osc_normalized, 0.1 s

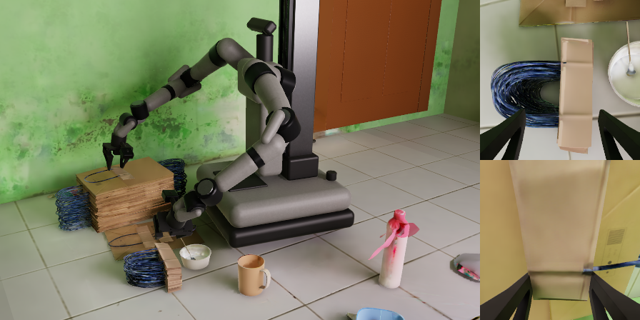R 554 -230 212, 20 -2 -98, 95 24 18, 47. L 469 291 163, 19 -56 -80, -98 -9 -17, 64. Base. Camera 743 1682 921, -33 -88 -34, -94 35 0

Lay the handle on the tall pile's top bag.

[-0.002, -0.101, -0.002, -0.022, 0.007, -0.026, 0.06, -0.022, 0.044, -0.039, 0.006, 0.014, 0.009, -0.44, 0.000, 0.000, 0.000]
